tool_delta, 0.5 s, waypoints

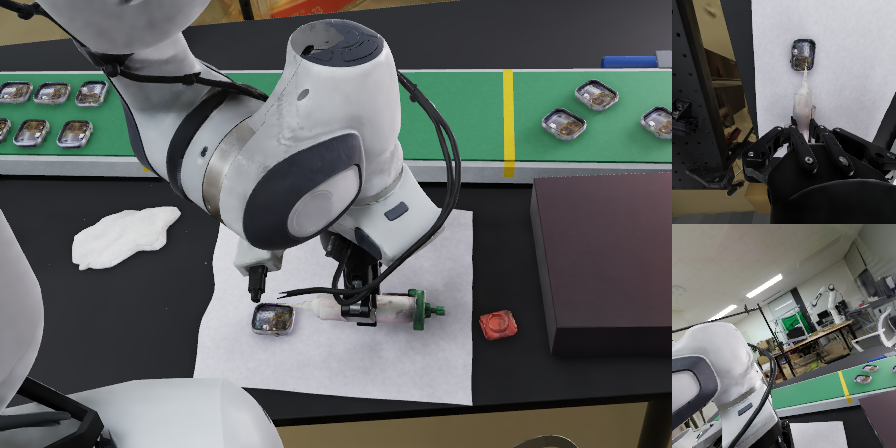R -42 707 482, -1 100 -1, 13 1 99, 26. Camera 748, -8 76 64, 99 11 0

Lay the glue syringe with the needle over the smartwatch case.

R500501518499500500474
